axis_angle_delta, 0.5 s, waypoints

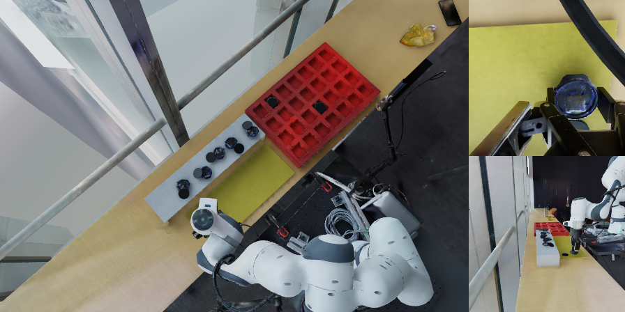R 488 348 30, 1 -2 -100, 3 100 -2, 49. Camera 341 362 1466, 20 -19 -96, -67 -74 1

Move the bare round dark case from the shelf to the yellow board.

position: -1.1 -0.1 -0.6; rotation: 0.35 0.21 0.91 2.5; gripper: 0.8
